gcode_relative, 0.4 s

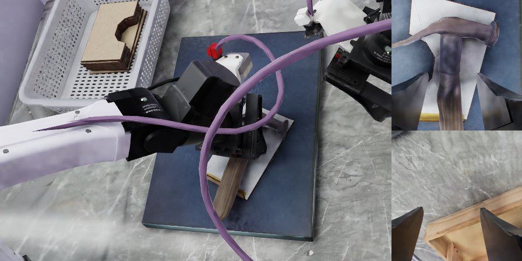R 333 -245 141, 11 28 -95, 91 -42 -1, 72. L 293 -26 58, 46 -30 -83, -24 -95 21, 61. Camera -19 -189 717, 43 33 -84, 13 -95 -30

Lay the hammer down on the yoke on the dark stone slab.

T1 G91 G1 X0.0 Y0.0 Z0.0 A0.0 B0.0 C0.0 S72.3
T2 G91 G1 X0.7 Y7.1 Z27.9 A0.0 B0.0 C0.0 S62.4
